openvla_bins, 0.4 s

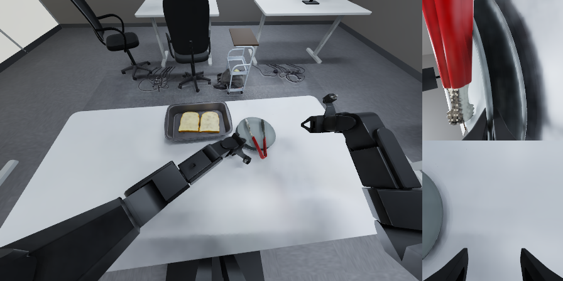R 436 -73 529, -7 -10 99, 99 -9 6, 45. L 168 0 605, 73 -23 65, -37 66 65, 3. Base. Camera 562, 0 -49 -87

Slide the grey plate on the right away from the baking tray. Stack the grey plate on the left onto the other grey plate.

128 128 128 128 128 128 117 128 128 128 128 128 128 0 128 128 128
